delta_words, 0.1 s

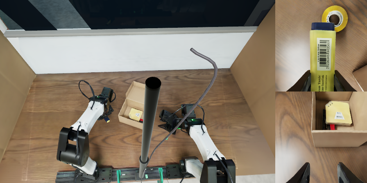R 144 863 364, -70 66 29, 35 -3 93, 34. L -198 881 430, -19 95 23, 79 1 61, 24. Camera 1008, 1 83 56, 100 -1 0

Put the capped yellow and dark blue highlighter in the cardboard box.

R right 0 tipaway 0 close 1 L right 39 up 11 away 18 tipaway 1 ccw 6 tipleft 1 close 17
